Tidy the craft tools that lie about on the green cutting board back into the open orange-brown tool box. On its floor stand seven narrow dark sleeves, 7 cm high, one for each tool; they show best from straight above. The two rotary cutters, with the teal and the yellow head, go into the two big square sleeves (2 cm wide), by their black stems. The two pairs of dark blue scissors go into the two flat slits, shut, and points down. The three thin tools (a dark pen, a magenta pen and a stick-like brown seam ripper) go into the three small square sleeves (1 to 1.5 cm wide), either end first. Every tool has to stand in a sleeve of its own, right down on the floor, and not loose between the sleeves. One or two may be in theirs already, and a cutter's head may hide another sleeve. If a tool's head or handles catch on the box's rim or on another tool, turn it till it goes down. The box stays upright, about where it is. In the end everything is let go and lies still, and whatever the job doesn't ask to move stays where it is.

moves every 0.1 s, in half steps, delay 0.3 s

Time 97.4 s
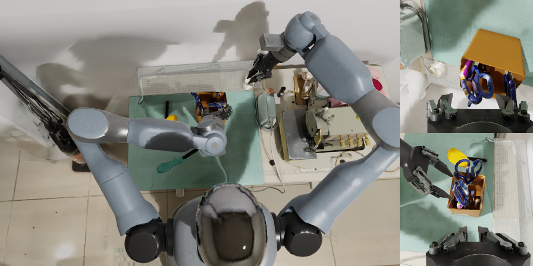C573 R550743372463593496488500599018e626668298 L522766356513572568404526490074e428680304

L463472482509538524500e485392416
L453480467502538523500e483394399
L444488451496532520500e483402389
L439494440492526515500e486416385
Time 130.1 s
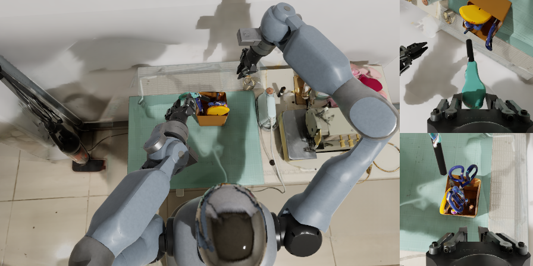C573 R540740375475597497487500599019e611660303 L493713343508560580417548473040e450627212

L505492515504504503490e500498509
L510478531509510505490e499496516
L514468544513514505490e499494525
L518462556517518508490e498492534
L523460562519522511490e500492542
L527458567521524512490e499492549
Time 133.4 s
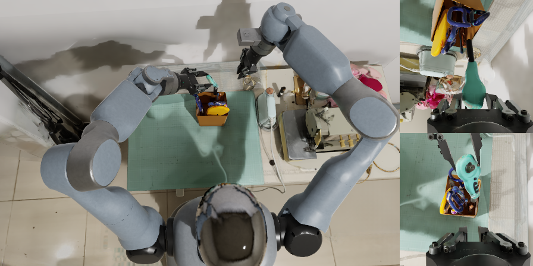C573 R540740375475597497487500599019e611660303 L515736370565565539458489590040e448632270

L499522498497498499490
L499522498
L498516501
L500516500e471516509
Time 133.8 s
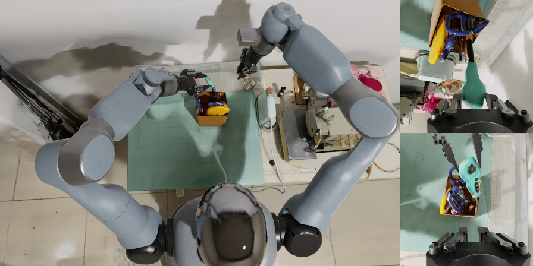C573 R540740375475597497487500599019e611660303 L514741370564566539457489590040e444635272

L500516500e467518509
L502514499
L502512499
L500510500
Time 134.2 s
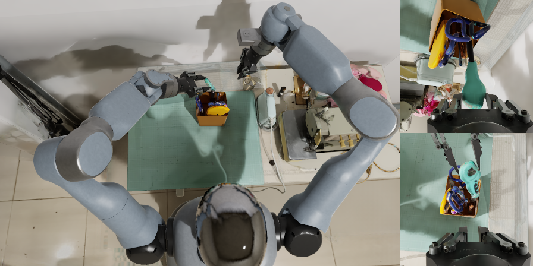C573 R540740375475597497487500599019e611660303 L513745370564566539456490589040e442637274

L500510500
L500512500e481512507
L500512500e478514506
L502510499
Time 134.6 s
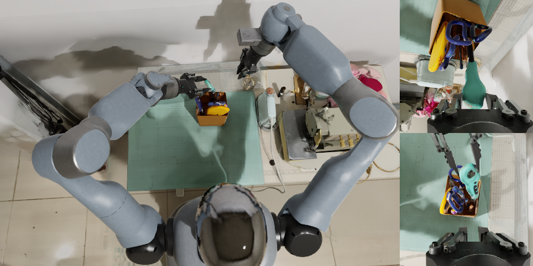C573 R540740375475597497487500599019e611660303 L514747370564566539457490590040e440638276

L502510499
L500510500
L502510499
L500510500
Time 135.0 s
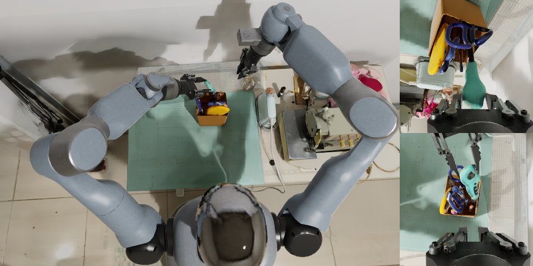C573 R540740375475597497487500599019e611660303 L513749370564566539456490589040e438640277

L499510498
L500510500
L500506500e488508503
Le487506502
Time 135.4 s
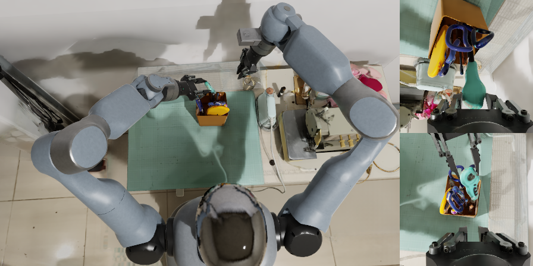C573 R540740375475597497487500599019e611660303 L514751370564566539457490590040e438641278

hold
hold
hold
hold
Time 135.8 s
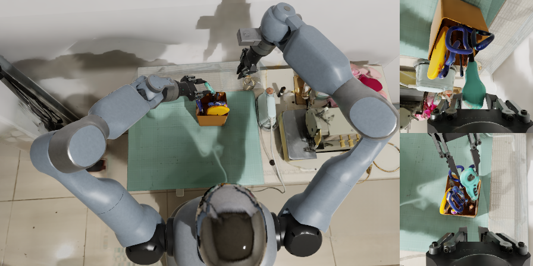C573 R540740375475597497487500599019e611660303 L514752370564566539457490590040e437642279

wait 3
L502502499498498501490
L504504498
L504506498
L502510499
L502510499
L501506497
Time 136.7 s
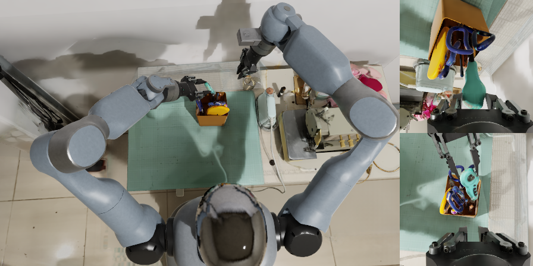C573 R540740375475597497487500599019e611660303 L514752370564567539456490589040e437642279

L499508498
L500510500
L500512500
L499508498502500499490e490506502
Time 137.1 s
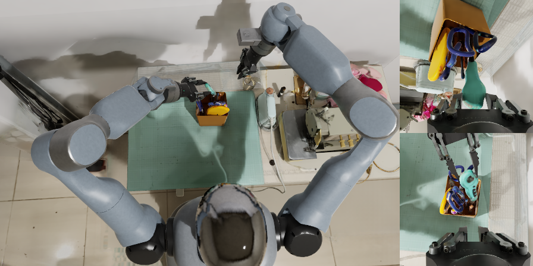C573 R540740375475597497487500599019e611660303 L514753370564567539456491589040e437642280

L499504498e491506500
hold
hold
hold
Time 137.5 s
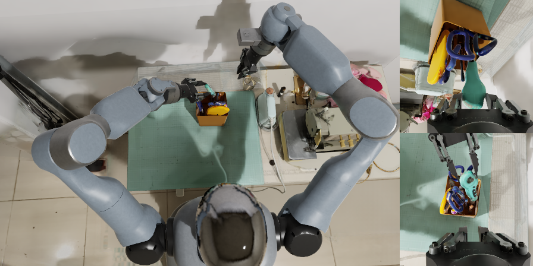C573 R540740375475597497487500599019e611660303 L514755370564566539456490589040e436643280

hold
L500510500
L500520500
L498526496501500502490
L498524496
L500518496502500499490
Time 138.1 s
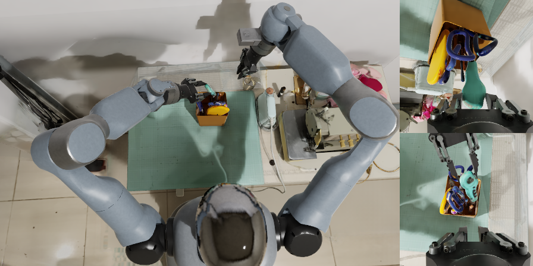C573 R540740375475597497487500599019e611660303 L514757370564566540455490589040e436644281

L499516498
L497518499
L496518500
L496516502
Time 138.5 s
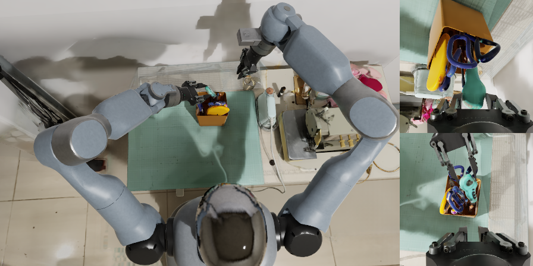C573 R540740375475597497487500599019e611660303 L514760370564565540456489589040e436645283

L498512501498498501490
L498512501
L498512501
L498512501
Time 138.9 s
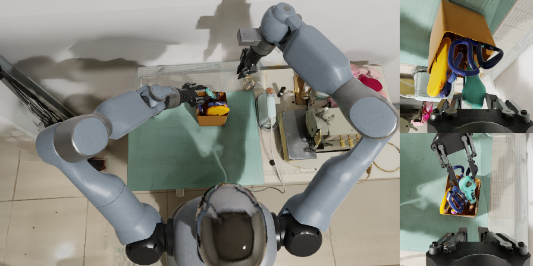C573 R540740375475597497487500599019e611660303 L514763370564565540455489589040e436647285

L499508503
L499508503
L499510503
L498512501
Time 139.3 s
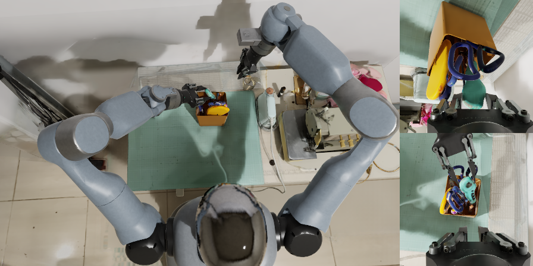C573 R540740375475597497487500599019e611660303 L514765370564565540455490589040e436647286

L496512502
L497512504498500501490
L497512504
L499510503e491510504
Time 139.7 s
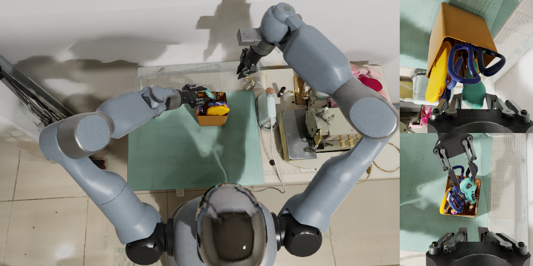C573 R540740375475597497487500599019e611660303 L514766370564565540455490589040e436648287

L498506501e490508502
hold
hold
hold
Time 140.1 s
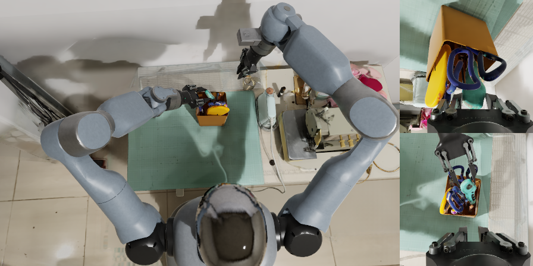C573 R540740375475597497487500599019e611660303 L514768370564566540455490589040e436650288

L498500501500500500516
L498500501500500500516
L500500500500500500514
L500500500500500500506
hold
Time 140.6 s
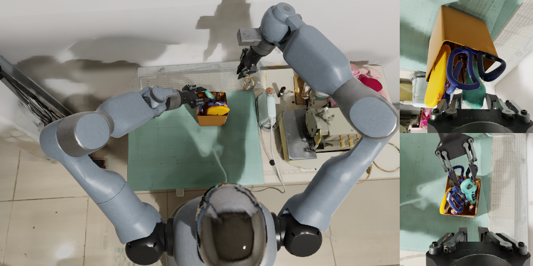C573 R540740375475597497487500599019e611660303 L514768370564566540455490589049e435650288

hold
hold
hold
L493494494
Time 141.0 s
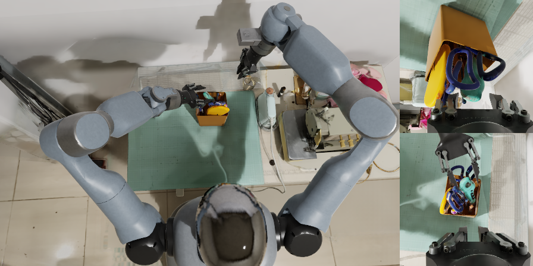C573 R540740375475597497487500599019e611660303 L514768370564566540455490589054e435650288

L484486490
L484484490
L484484490
L482482486
L481480487
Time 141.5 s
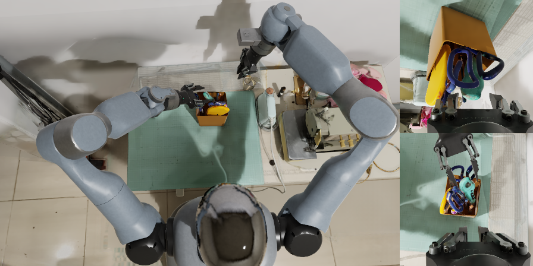C573 R540740375475597497487500599019e611660303 L512766369564566540455490589054e433649286

L481480487
L481480487
L483484488
L487480491
